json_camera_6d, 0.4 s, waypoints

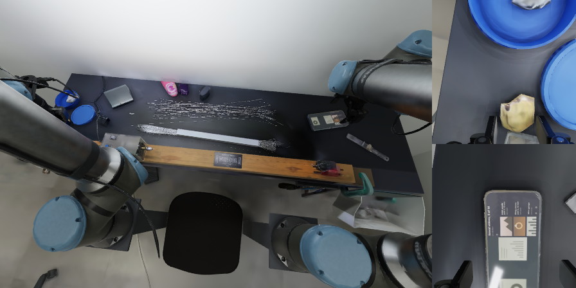R 480 -124 709, -1 37 93, 16 92 -37, 87. L -631 -81 731, 0 41 91, 99 -15 7, 43. Camera 671, 1 -38 -93
{"right": {"position": [0.480, -0.124, 0.709], "rotation": [0.988, -0.141, 0.068, 0.156, 0.917, -0.367], "gripper": 0.087}, "left": {"position": [-0.631, -0.081, 0.731], "rotation": [-0.168, -0.900, 0.402, 0.986, -0.152, 0.072], "gripper": 0.043}}

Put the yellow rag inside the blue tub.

{"right": {"position": [0.480, -0.124, 0.709], "rotation": [0.988, -0.142, 0.068, 0.157, 0.917, -0.368], "gripper": 0.088}, "left": {"position": [-0.632, -0.085, 0.740], "rotation": [-0.169, -0.899, 0.404, 0.986, -0.153, 0.071], "gripper": 0.044}}
